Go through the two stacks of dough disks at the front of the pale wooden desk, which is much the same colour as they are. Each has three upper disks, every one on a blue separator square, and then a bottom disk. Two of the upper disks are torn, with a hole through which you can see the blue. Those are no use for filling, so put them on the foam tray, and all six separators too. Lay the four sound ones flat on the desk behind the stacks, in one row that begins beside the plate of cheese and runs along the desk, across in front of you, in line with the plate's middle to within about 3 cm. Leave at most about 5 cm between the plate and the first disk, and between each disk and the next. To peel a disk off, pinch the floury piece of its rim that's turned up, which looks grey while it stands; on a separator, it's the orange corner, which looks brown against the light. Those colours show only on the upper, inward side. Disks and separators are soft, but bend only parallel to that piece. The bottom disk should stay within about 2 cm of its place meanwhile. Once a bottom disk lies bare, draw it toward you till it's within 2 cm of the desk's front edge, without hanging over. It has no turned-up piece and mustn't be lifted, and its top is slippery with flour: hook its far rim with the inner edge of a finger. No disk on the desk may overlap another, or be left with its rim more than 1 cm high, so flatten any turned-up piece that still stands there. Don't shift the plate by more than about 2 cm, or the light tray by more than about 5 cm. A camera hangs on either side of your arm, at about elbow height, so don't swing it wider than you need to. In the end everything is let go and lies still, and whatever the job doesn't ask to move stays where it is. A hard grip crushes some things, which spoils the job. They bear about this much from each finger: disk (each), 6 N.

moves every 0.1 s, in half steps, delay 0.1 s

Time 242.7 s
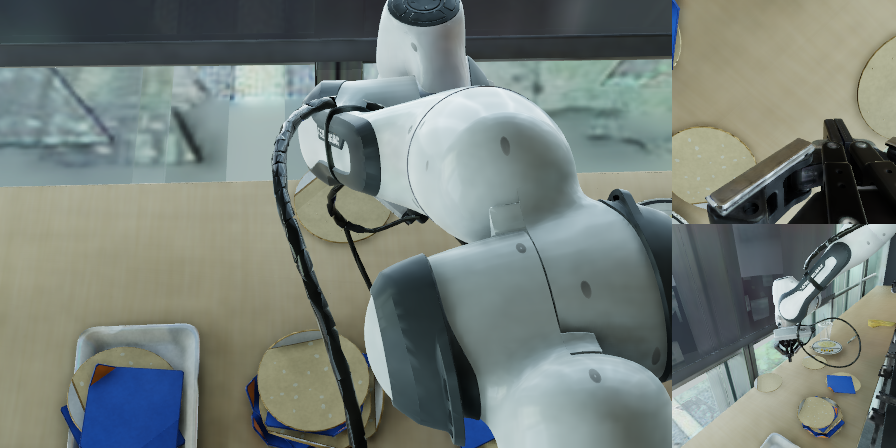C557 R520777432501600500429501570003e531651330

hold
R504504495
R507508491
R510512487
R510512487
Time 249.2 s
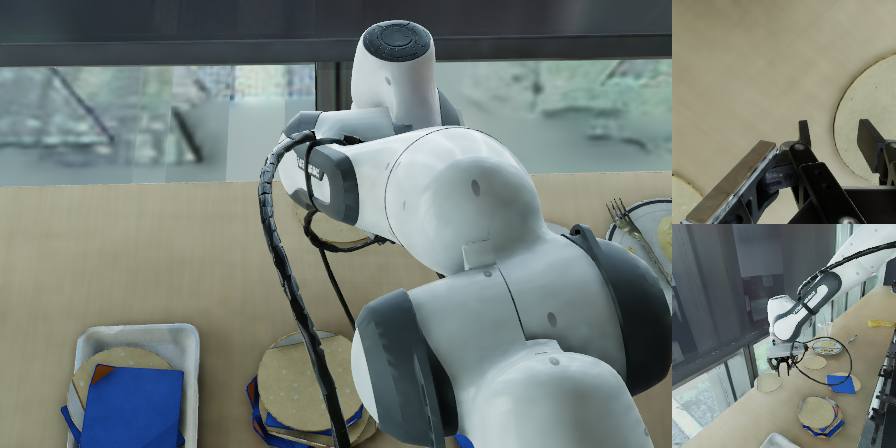C557 R511794436498600501428498569040e529669333

R490532513497506495500
R493534512497506495500
R493534512497506495500
R494532511498506493500
R495528509498506493500
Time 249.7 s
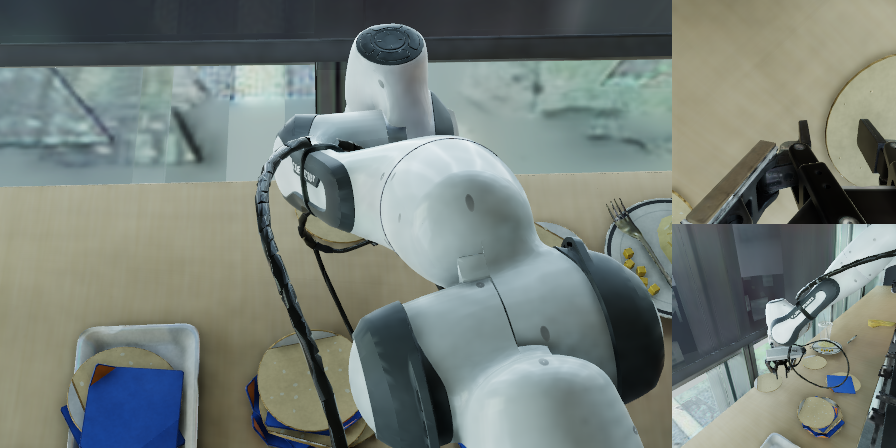C557 R510797438498600501428498569040e528674334

R497522508499504494500
R498518506498504493500
R499516504498504493500
R500516503498504493500
R499512507499504494500
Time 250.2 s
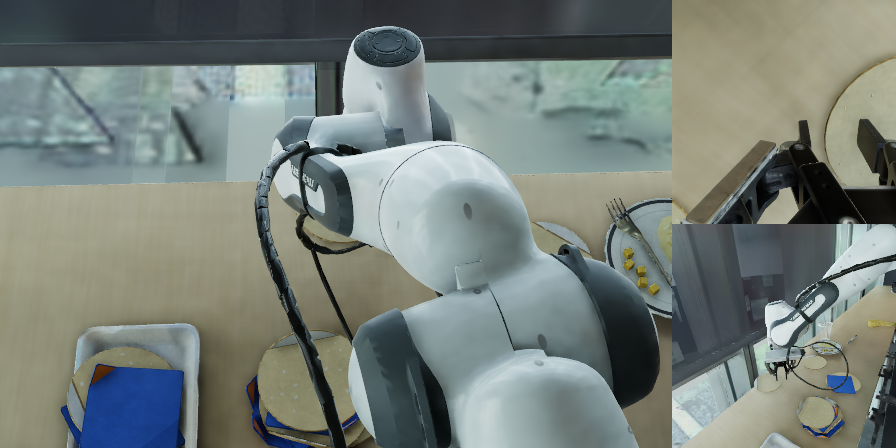C557 R509799438498600499428499570040e528677334

R500504513502502494500
R500494516
R502488514
R501490508
R503494502
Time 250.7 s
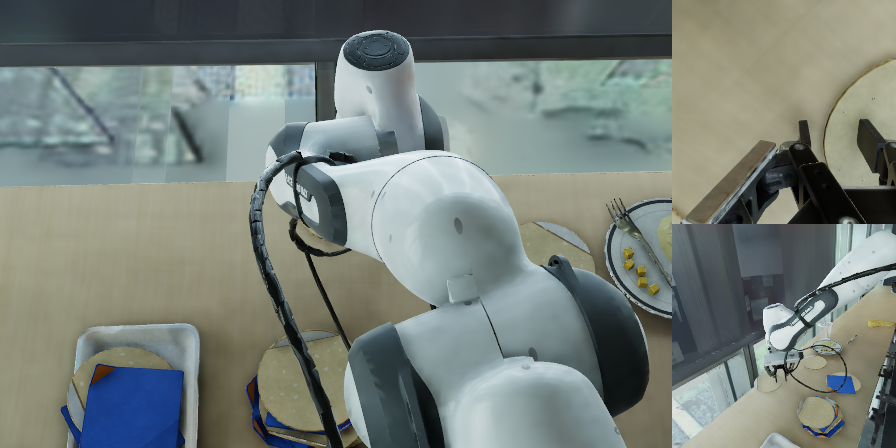C557 R509801439500600500429501571040e527680334

hold
R502502497
R501502496
R501500496
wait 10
R500500500
R500502500
R500506500
R499510502
R499512502
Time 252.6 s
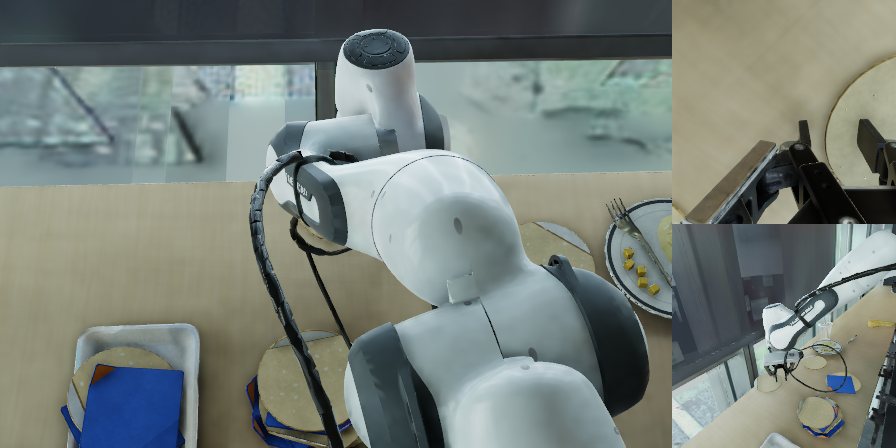C557 R509801438501600499429501571040e527680334

R498514503
R498516503
R498520503
R499522504
R498522506
R497520508
R495516509
R497516510
R497516510
R497516510
R500500500500500500500
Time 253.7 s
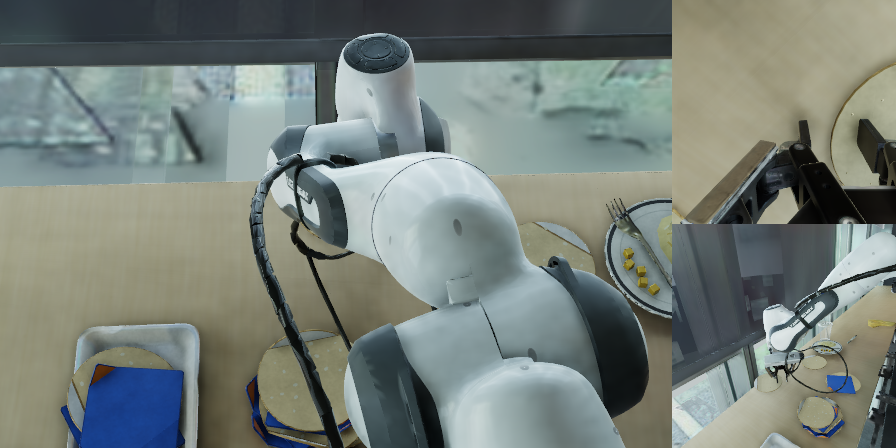C557 R510802438501600499429502571040e527681334

R500500500
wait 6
R498500493
R497500488
R497500485
R493500479
R493498474
R492498471
R489498466
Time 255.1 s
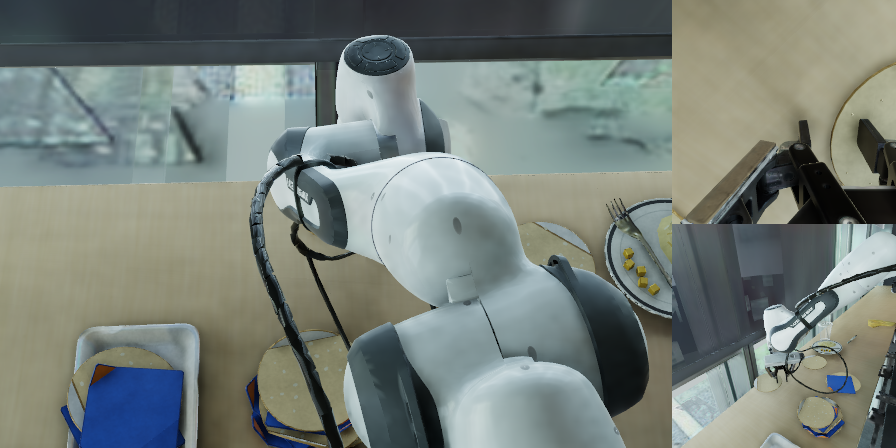C557 R510802438501600500429501571040e527680334

R489496463
R489496463
R490496461
R488494460
R490492461
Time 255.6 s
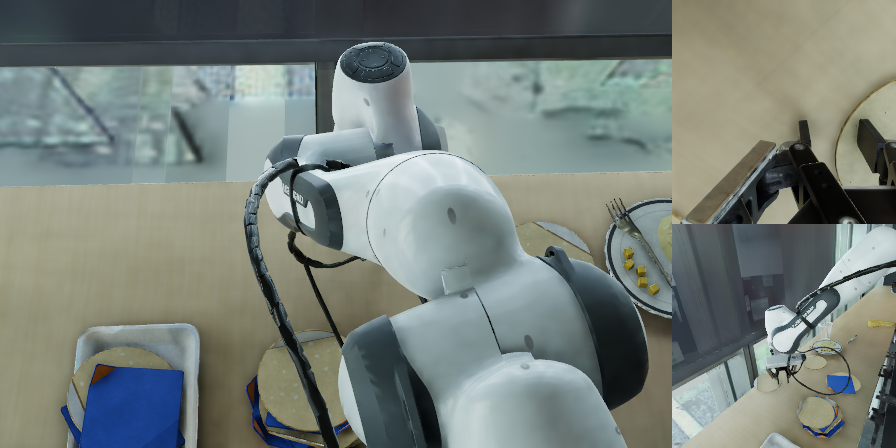C557 R509802435501600500429501570040e526676333

R490492461
R490492461
R490492464
R490492464
R490492464
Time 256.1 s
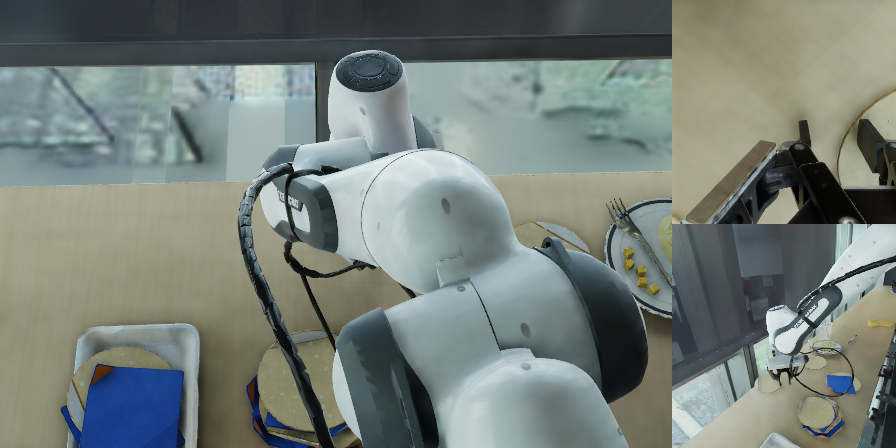C557 R508802432501600499429501570040e525673333

R492492465
R492492471
R493490477
R495490481
R495490483
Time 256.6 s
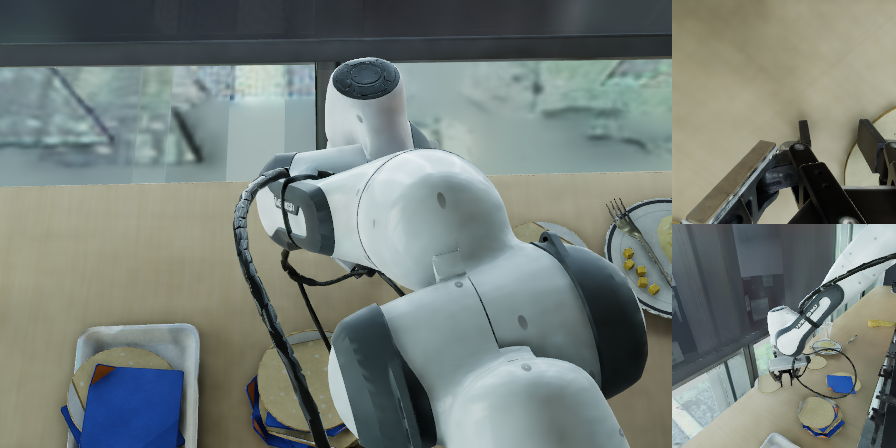C557 R507802429501600499429502570040e525670333

R500500500500500500500
R500500500
hold
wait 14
R503492510502500501500
R503482515503502502500
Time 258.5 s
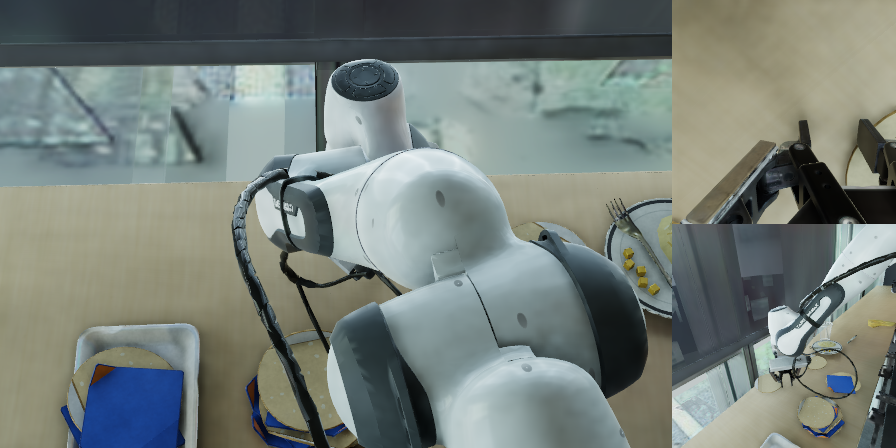C557 R507802429501600499429502570040e525670333

R507484533
R508488542
R505494535
R505504532
R503512528
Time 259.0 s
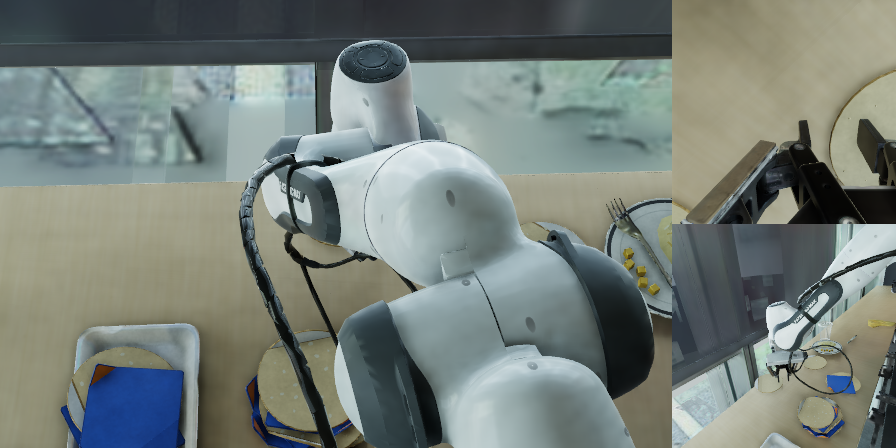C557 R508798434500600501430499571040e526671333

R502514527
R503514525
R501512521
R501516518
R500520516
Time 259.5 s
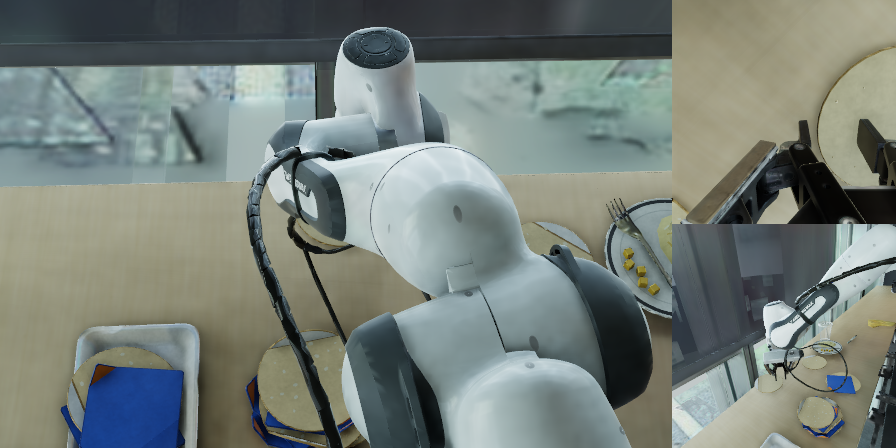C557 R509798439500600501430499571040e527677334

R502522514
R503520510
R502516507
R502512504
R502508501
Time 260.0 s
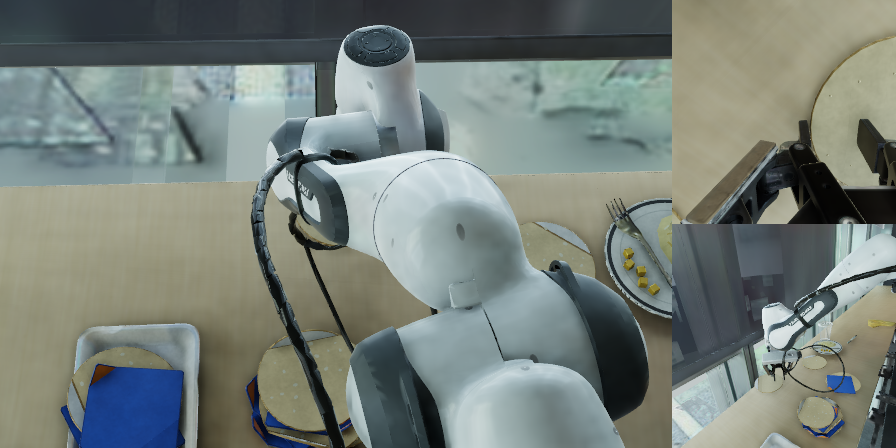C557 R509800441500600501430499571040e528683334

R501506498
R502506497
R501506498
R501506498
hold
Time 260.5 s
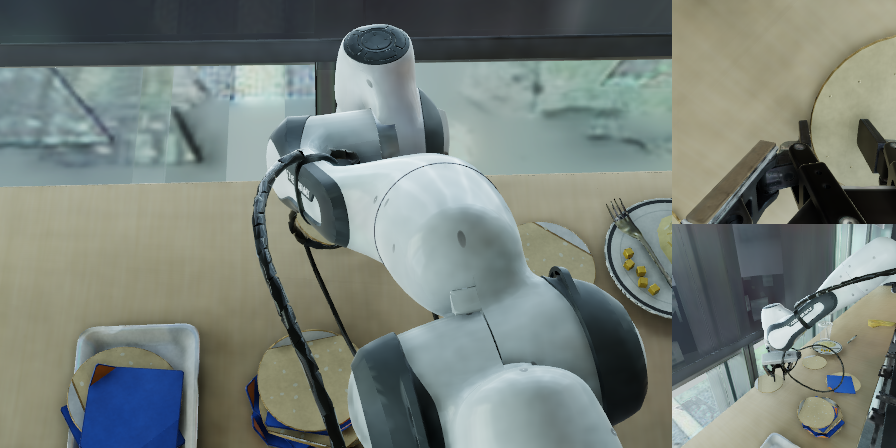C557 R509801441500600500430500571040e528685334

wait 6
R501502498
hold
R501506498
R501510498
R500512500
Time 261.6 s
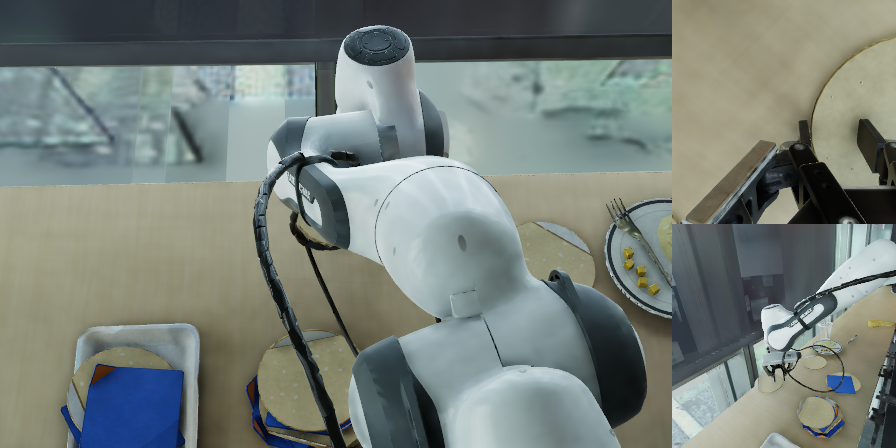C557 R509802441500600500429500571040e528686334

R500514500
R499512502
R499514494
R500514490
R500514487
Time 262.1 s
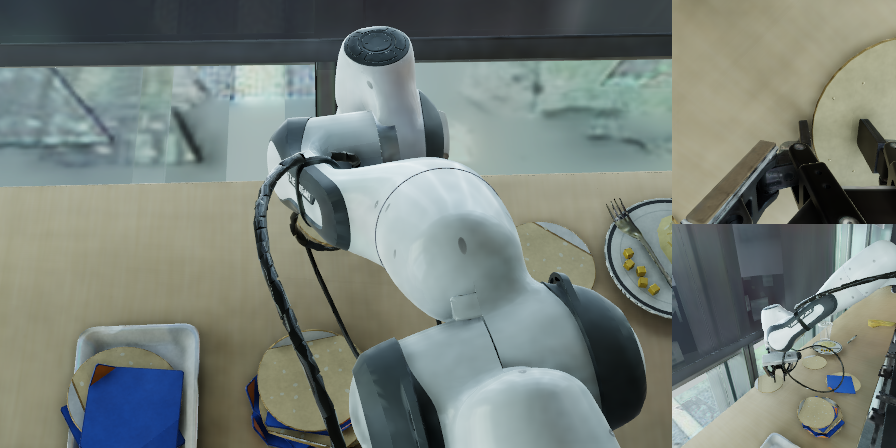C557 R509802441500600499429501571040e528686334

R501516483
R500516477
R501514476
R501514470
R501512463
R501512463
R501512457
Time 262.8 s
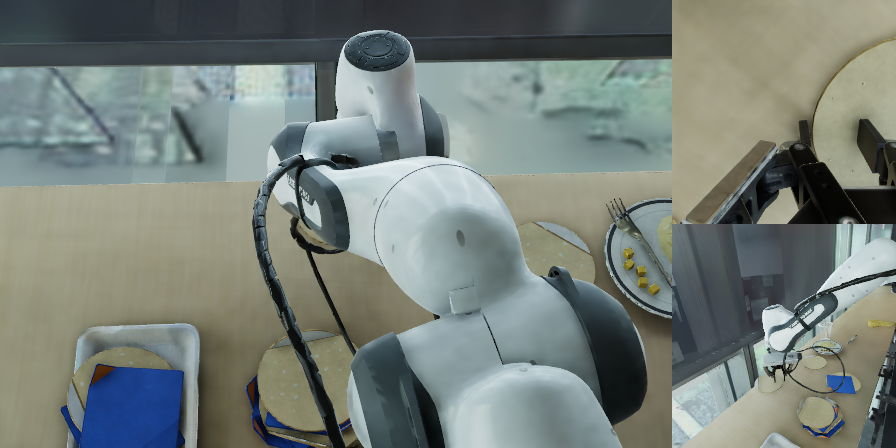C557 R509802441500600501429499571040e528684334

R500512452
R499512453
R499510450
R498512448
R497512452
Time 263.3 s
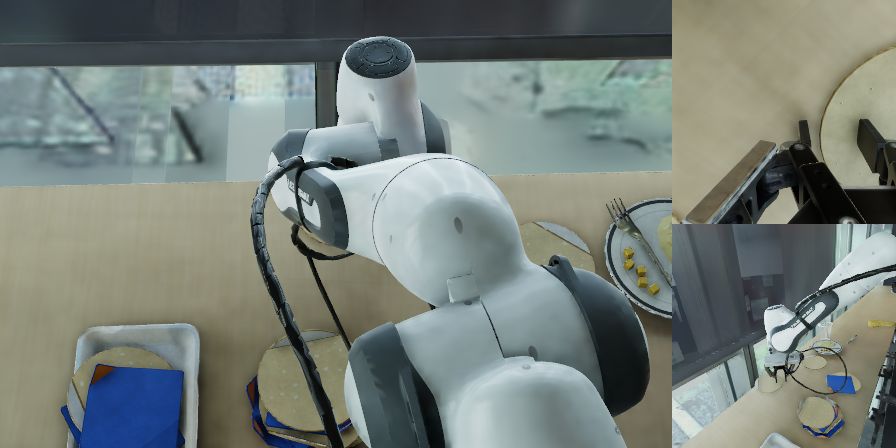C557 R509802439500600502429499571040e527680334

R498512455
R497510459
R496510463
R496510466
R500500500500500500500
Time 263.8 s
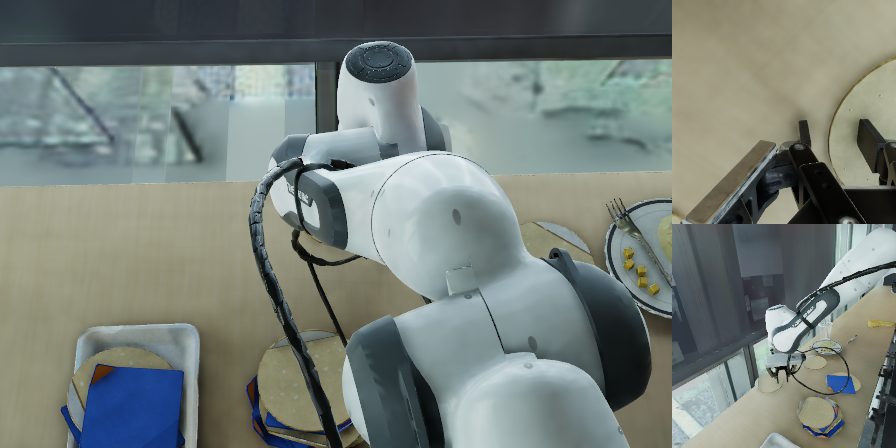C557 R510802437501600501429500571040e527678334

hold
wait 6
R497492500499500502471
R497482500497500500471
R485480509497500500474
R478482515499500502484
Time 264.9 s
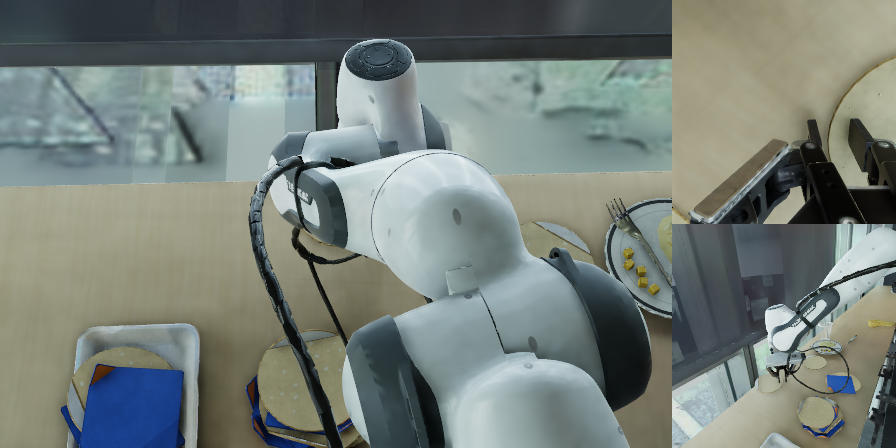C557 R510801437501600500429500571023e527678334

R479488514499500502493
R476496514
R476504514
R475506516
R475506516
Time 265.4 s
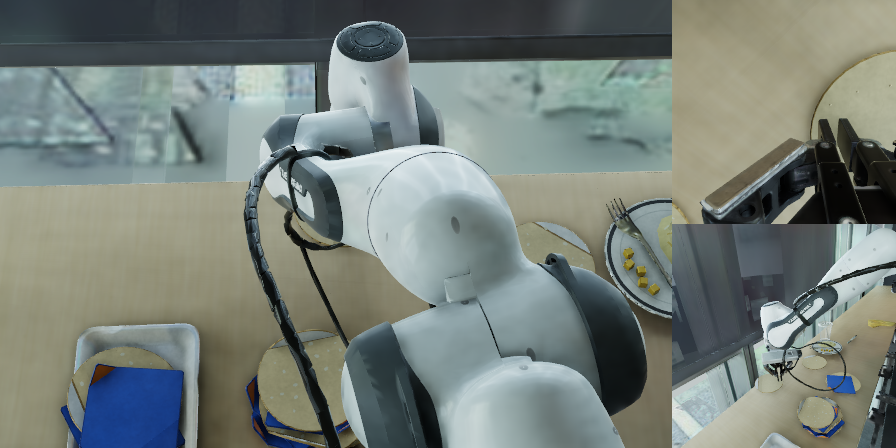C557 R507798439501600499428501570011e527680334

R478510515
R480514512
R484516510
R488514508502506501500
R491508508502506501500
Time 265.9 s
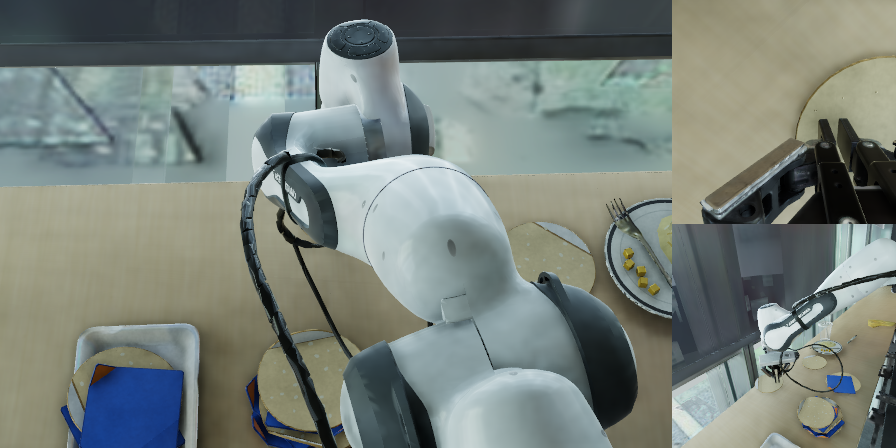C557 R505800441500600499427501569011e527687333

R492504507502506501500
R493500505502508501500
R496498505502508501500
R496498505502508501500
R496500502502506501500
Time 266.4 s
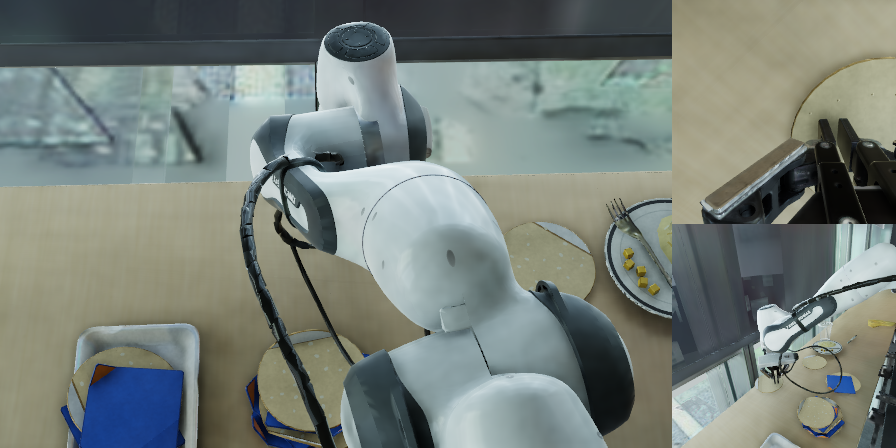C557 R504801441500600499428501569011e527689333

hold
hold
hold
hold
hold
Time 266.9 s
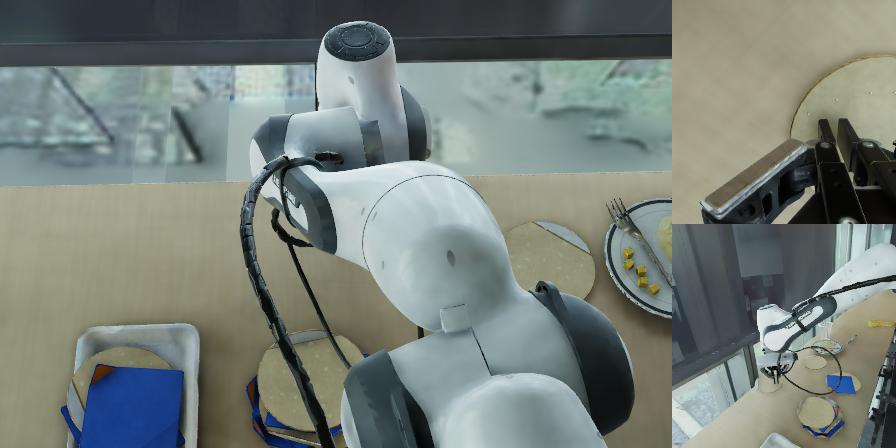C557 R504801441500600499429500571011e527689333

hold
R497504500
R499506502
R499508502
R502508501
R500506503
R500506503
R500506503
R500508503
R500508497
R501508493
R501508486
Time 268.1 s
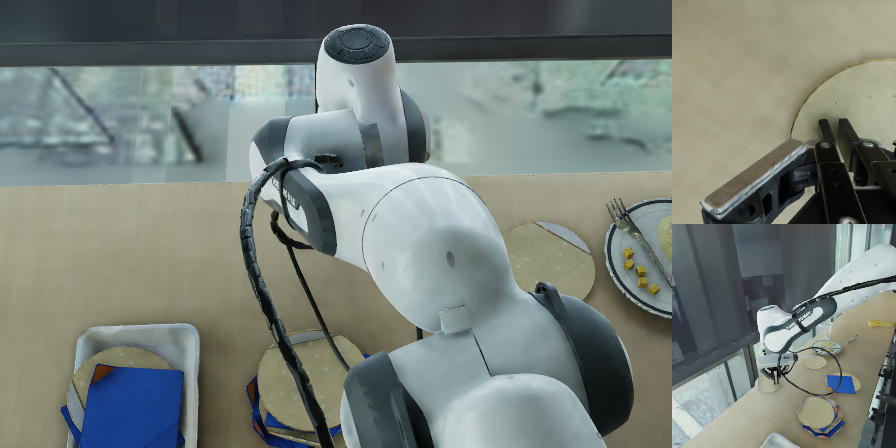C557 R503802441500600499429500571011e527689333

R501508480
R501506473
R502504468
R503502461
R502502456
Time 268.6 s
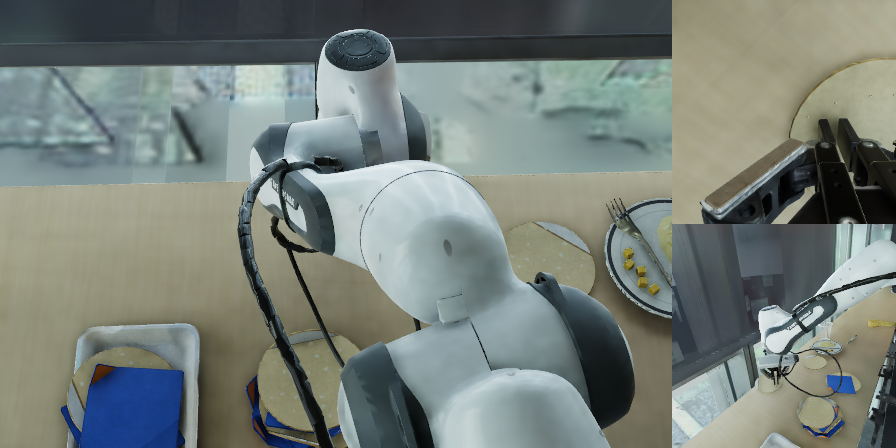C557 R503802441499600502430498571011e526686333

R501500450494498498500
R503500448491498498500
R504500447491498498500
R504500450493498499500
R505500455494498498500
